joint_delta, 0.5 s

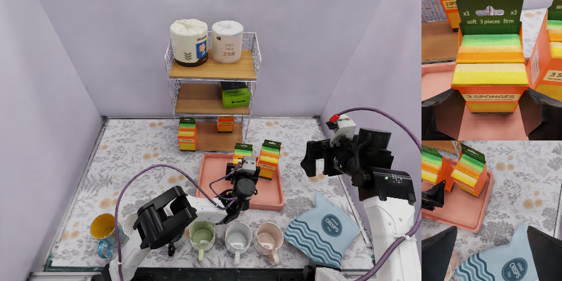R joints -10 64 77 -51 -18 -12, 293 -313 294, 79 17 -58, 20 -98 -1, 90. L joints -60 129 76 47 -52 -4, 395 -108 105, 99 -13 -7, -13 -99 -3, 65. Camera -97 12 862, 64 0 -77, 0 -100 0

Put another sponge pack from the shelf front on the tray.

L500500497505500498525
